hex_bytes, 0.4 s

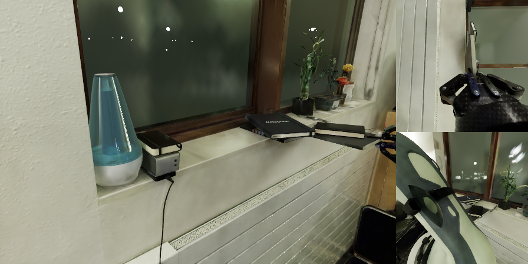R 539 276 776, -90 2 43, -1 -100 2, 13. Camera 278, 0 31 95, 100 0 0

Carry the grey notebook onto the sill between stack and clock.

80380C8017FC7F8806FFF
